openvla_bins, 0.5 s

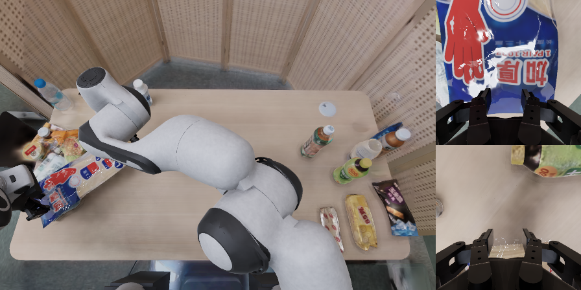R -306 -25 843, -4 41 91, 63 71 -29, 40. L -558 184 752, 2 36 93, 60 74 -29, 40. Camera 892, 1 -38 -92

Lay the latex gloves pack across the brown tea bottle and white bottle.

111 144 121 129 142 166 121 81 106 137 128 144 165 119
